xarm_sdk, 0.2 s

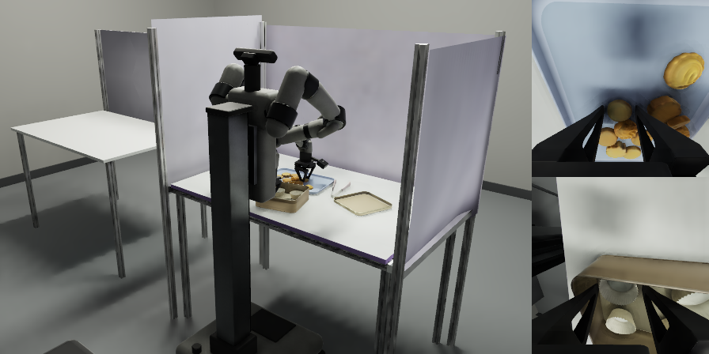R 179 46 28, -19 -4 -98, 95 26 -19, 67. L 492 75 17, 0 0 -100, -99 -12 0, 48. Base. Camera -1313 -1147 819, 73 59 -34, 63 -78 0
right.set_servo_cartesian([178.7, 46.3, 27.8, -168.8, -0.6, 105.0])
right.set_gripper_position(637)
left.set_servo_cartesian([491.8, 74.6, 17.2, -179.9, 0.2, -83.0])
left.set_gripper_position(455)
base.move(0.0, 0.0, 0.0)

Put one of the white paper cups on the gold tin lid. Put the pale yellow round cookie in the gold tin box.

right.set_servo_cartesian([178.7, 46.2, 27.8, -168.8, -0.6, 105.0])
right.set_gripper_position(508)
left.set_servo_cartesian([492.1, 75.1, 16.7, -179.9, 0.3, -83.0])
left.set_gripper_position(304)
base.move(-0.2, 0.0, 0.0)
